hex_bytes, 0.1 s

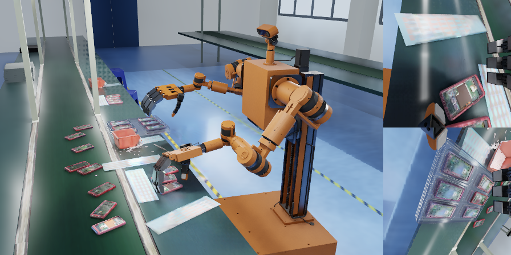R -175 742 2330, -6 98 21, 97 11 -23, 114, tips -129 -30 147, -227 -163 111, -205 -196 107, -177 -221 95. L -58 826 1534, 26 96 -6, -33 3 -94, 115, tips -129 41 142, -208 171 112, -183 202 109, -153 225 99. Base. Camera 872, 0 34 94, 100 0 0

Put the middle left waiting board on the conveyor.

8008008008008008000008008008008008008008008008008008008007E87FD83C8078038110D6800800800800800800800800800800800800800800800
